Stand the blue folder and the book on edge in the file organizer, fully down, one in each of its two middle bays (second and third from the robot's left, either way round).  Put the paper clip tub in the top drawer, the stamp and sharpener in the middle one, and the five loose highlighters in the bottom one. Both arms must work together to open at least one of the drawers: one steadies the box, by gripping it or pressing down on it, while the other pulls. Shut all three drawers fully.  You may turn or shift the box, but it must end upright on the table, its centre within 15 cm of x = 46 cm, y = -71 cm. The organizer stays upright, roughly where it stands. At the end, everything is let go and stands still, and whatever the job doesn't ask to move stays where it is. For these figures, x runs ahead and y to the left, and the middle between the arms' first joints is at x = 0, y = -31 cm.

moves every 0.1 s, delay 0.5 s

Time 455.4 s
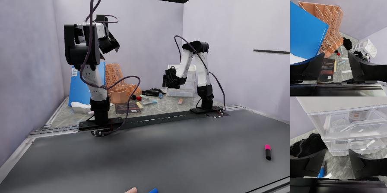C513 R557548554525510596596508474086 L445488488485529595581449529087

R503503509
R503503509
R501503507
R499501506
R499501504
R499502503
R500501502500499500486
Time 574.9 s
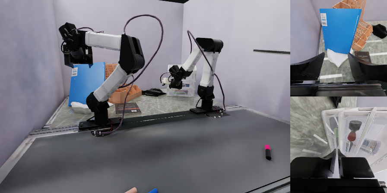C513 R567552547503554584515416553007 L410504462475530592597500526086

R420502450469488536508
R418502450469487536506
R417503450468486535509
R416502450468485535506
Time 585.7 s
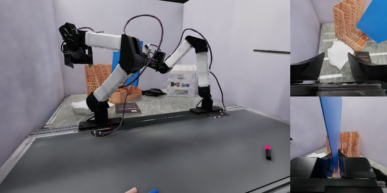C513 R477496519416466543545502589012 L410504462475530592597500526086

R496510501498500497490
R496509501499500497490
R497509501499500497490
R497509502499500497490
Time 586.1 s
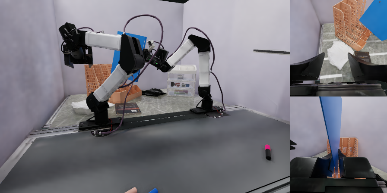C513 R480488517420457541545501589012 L410504462475530592597500526086

R497508501
R497507501
R497506501
R498505501
R498503500
R499502500
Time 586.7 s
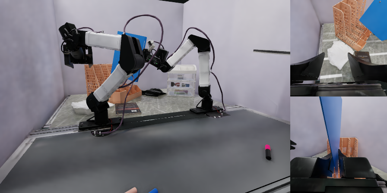C513 R480489517419457541545501589012 L410504462475530592597500526086

R499502500
R499502500
R499502500
hold
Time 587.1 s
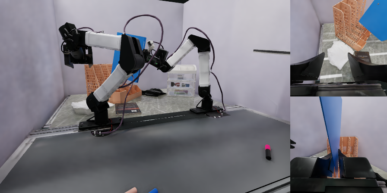C513 R480490517419459541545500589012 L410504462475530592597500526086

hold
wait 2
R486499507
R472499515
R459498522501499502490
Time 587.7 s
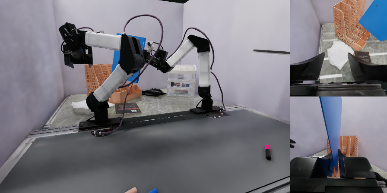C513 R480491517418460541545500589012 L410504462475530592597500526086

R454492525501499504490
R455487523502499504490
R457485524502500504490
R460486522502500504490
R463490521501500503490
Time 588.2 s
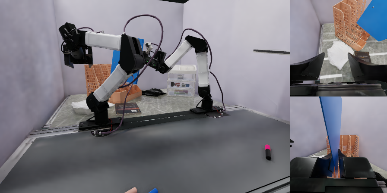C513 R475494520418461541545500589012 L410504462475530592597500526086

R469496517
R474499515
R480503511
R483506510499500500490
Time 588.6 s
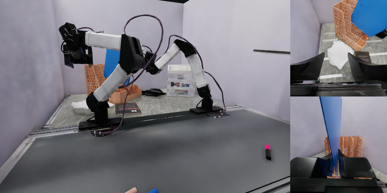C513 R460494527418459540544500590012 L410504462475530592597500526086

R486512507499500499490
R489515506498500498490
R489517505498500497490
R489517505498500497490
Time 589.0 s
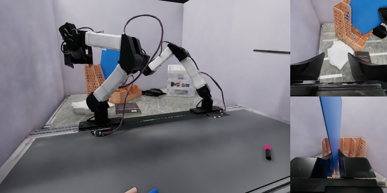C513 R450497532418459540544500590012 L410504462475530592597500526086

R487516504499500496490
R486517504499500495490
R485518503499500494490
R484519502500500493490
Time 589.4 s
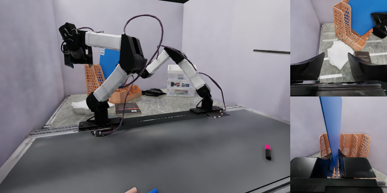C513 R447505534417463541544500590012 L410504462475530592597500526086

R485516500500500494490
R485513498501500494490
R486509496501500496490
R487506496501500497490
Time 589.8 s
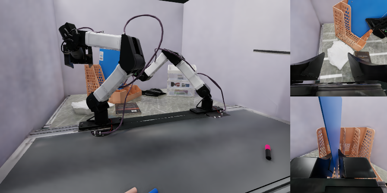C513 R444514536415469542544499590012 L410504462475530592597500526086

R488504496501500497490
R488503497502501498490
R491498498
R492498499
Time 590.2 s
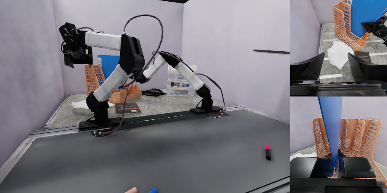C513 R441523537413477543545497589012 L410504462475530592597500526086

R495498499
R495498500
R495498500
R495498500
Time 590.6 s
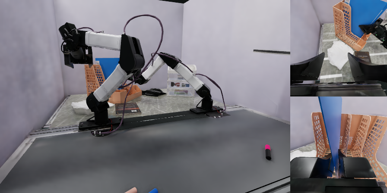C513 R438526535411480542544494590012 L410504462475530592597500526086

R496498500
R498498500
hold
hold
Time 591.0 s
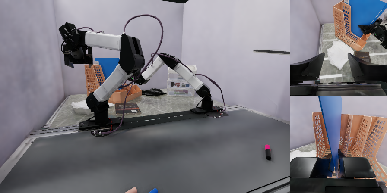C513 R438526535411480541544493590012 L410504462475530592597500526086

hold
hold
R501499501499500500515 L509522496491507503483
R501499501499500500515 L519543492481513506483
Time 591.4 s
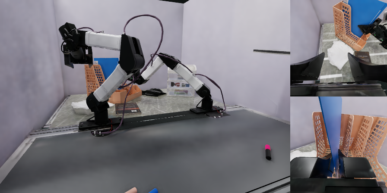C513 R437526535411480542544493590012 L410504462475530592597500526086

R501499501499500500530 L527564487473518508470
R501500500500500500517 L533578484467520508481
R501500500500500500513 L533583480464521508469
R501501500 L532581477464521510481
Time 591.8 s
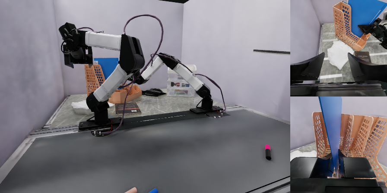C513 R437526535411480542544493590012 L410504462475530592597501526084

R509500496 L530578475464520511470
R518499491 L528577474464520512482
R535497483 L524575474465518512470
R548485477 L519571475467516513481
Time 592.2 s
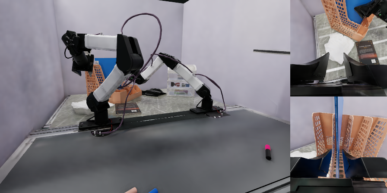C513 R436526535411480542544493589041 L417519461487548587599511509050

R555465473502500505500 L508562480475510511489
R557451473504500508500 L498552488484505510500
R540456481504500509500 L489542497493499508500
R523470489503500507500 L488537503499498506500
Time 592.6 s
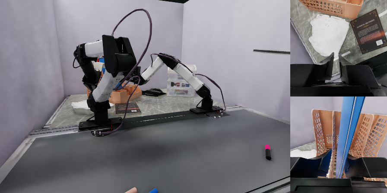C513 R439530534411483542544493590042 L429542456502573568597516480014

R509484496502500505500 L491524506501499505500
R506498497 L493512506502500504500
R506500498 L494502507503500503500
R506501498 L496501504502500503500
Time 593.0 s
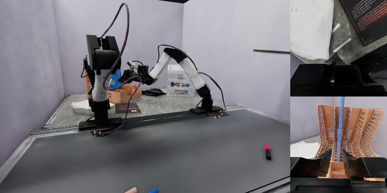C513 R454528526410486542544493590042 L434562450505588547591515462000

R505499498 L497502501
R503495499 L498502499
R502492499 L499503498
R501491500 L500502498
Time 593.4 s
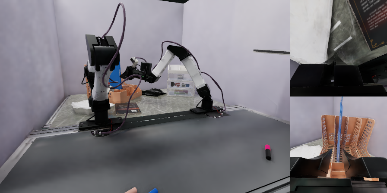C513 R457522525411480542544493590042 L433569451503589545591516462000

R501493500 L500502498
R501497500
hold
R500503500
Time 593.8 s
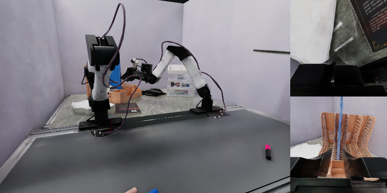C513 R458524525411482542544493590042 L432569452501588547591518463000

R500503500
R499502500
R499503500
R499502500
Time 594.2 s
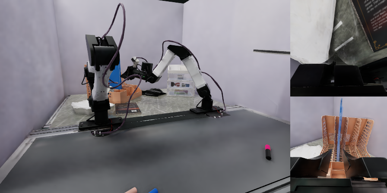C513 R458522524411479542544493590042 L431570451500589546591519463000

R500502500
R500502500
R500502500
R500502500
R500502500
R500502500
R500502500
R500502500
R500502500
L496500504
L492500508
L489500510
L487498513
L485493516503499500500
L484489519505499501500
L485490519505500501500
L486490519506500500500
L489490517505500500500
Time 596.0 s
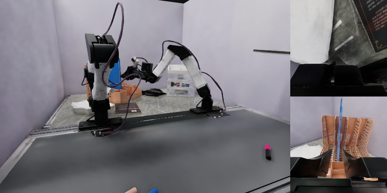C513 R458522524411480542544493590042 L431572451502590543591517461000

L491489515506500500500
L493490513506500500500
L494490513506500500500
L494490512505499500500
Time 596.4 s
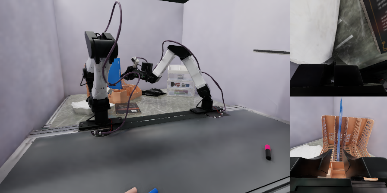C513 R458522524411480542544493590042 L428572453501591541591516461000

L495490512505499500500
L495491510504499500500
L497494507503499500500
L499498503
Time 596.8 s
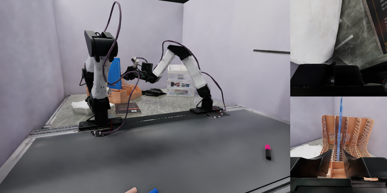C513 R458522524411480542544493590042 L427572453501591542591516461000

hold
hold
hold
hold
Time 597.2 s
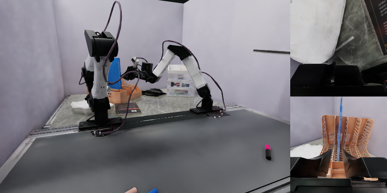C513 R458522524411480542544493590042 L426570456501589545591518462000

hold
R509510491489499497496 L506498495
R518520482478498494500 L512495490
R526526474468496492492 L515484487
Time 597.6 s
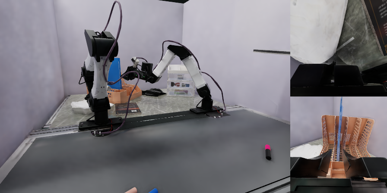C513 R458522524411480542544493590042 L425570457501589546591519462000

R528520469464496494494 L518477484
R527518467462496495491 L522477489496494494500
R527526465460495494494 L524478497496487489500
R526533463458494492491 L528485507496478483500
R527537462457494491494 L530490515497471480500
R528536461457493491491 L530492521497466478500
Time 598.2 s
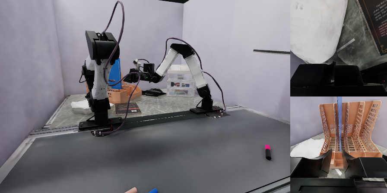C513 R464530520410495544543507590036 L427566457499587550591522463000

R529534461457493491495 L528491526499463477500
R530533462457493491491 L524492530502462480500
R530532462457494491494 L521493532504463482500
R531531460457493492492 L516507527504471487500
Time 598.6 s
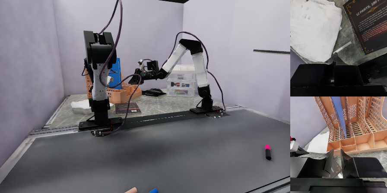C513 R473536512410516540543536582026 L434557460504585553595513471000

R531530459457493492495 L511520521503477491500
R531528458457493493494 L505531514503485496500
R531525458457493493500 L503542506501490499500
R524524460461493494493 L500538503501494501500
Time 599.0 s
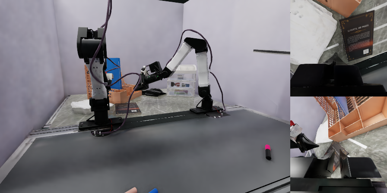C513 R482547502411537527546561564016 L444556467509585552600490500000

R518525463465493495500 L498529504502496503500
R503528471474494497500 L497516505503497503500
R493534477481495498500 L497508504503498504500
R487529485489496500500 L497506500502499504500
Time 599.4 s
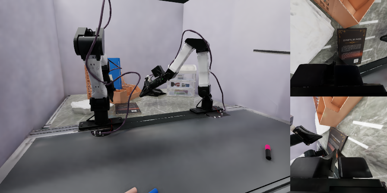C513 R492557493415552507551577538006 L449561473508583555596478518000

R485521489495496503500 L497507497500499504500
R486507492498496505500 L497508494499499503500
R487498496499496506500 L497508493498499503500
R491497497499497504500 L498507493498499503500
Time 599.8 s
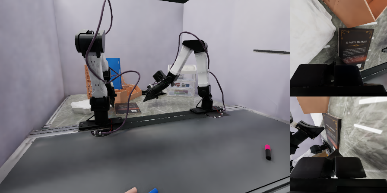C513 R497565484419557489556582515000 L449568474508583555595477521000

R492498497499496503500 L498504496
R493499496499496503500 L499501499
R493499496499496503500
R494499496499497502500
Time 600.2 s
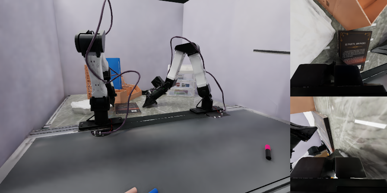C513 R496572482420558486557582510000 L449569475507582557595477521000

R495497497500497502500
R497498498
hold
hold
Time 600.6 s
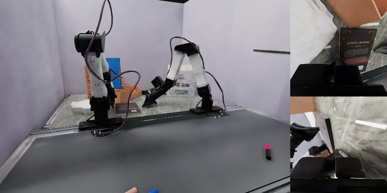C513 R495572482419557485556582510000 L449570473505583555595480522000

hold
hold
hold
R501501501 L505500501
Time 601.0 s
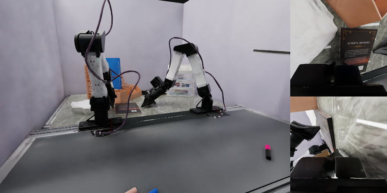C513 R494572481418555483554583511000 L449570473505583555595480522000

R502501502500499500500 L509501501
R502501502 L513501502
R501502501 L513501503
R499502500 L511501503
R497501500 L512501503
R493500501 L511500503
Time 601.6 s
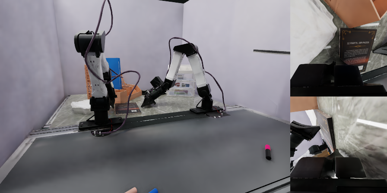C513 R494572481418555483554583511000 L450570473505583556595480522000

R489498500 L510500503
R488497498 L509499503
R488494498 L510498504
R488488498501500502500 L511497504500501496500
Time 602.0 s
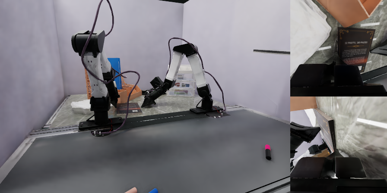C513 R494572481419555482554583510000 L453570474504583556596481521000

R488482499501500503500 L512497503499502495500
R488477499501501506500 L513496504500502494500
R487472499501501508500 L513496504500502494500
R487470499500501512514 L513496504500502494500
